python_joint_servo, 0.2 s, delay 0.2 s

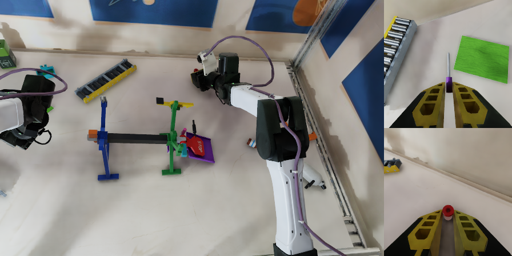R joints 9 147 109 8 -19 -11, 659 -154 23, 75 44 -49, 51 -86 1, 16. L joints -5 108 68 -37 -35 -68, 386 373 45, 23 56 -79, 93 -38 1, 10. Camera -1 -2 699, 53 -14 -84, -8 -99 12
right.servo_j([0.151, 2.572, 1.906, 0.135, -0.333, -0.194])
right.gripper.move(0.016)
left.servo_j([-0.081, 1.889, 1.191, -0.638, -0.619, -1.182])
left.gripper.move(0.010)

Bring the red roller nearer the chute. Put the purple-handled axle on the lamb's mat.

right.gripper.move(0.004)
left.servo_j([-0.168, 1.861, 1.115, -0.710, -0.715, -1.407])
left.gripper.move(0.000)
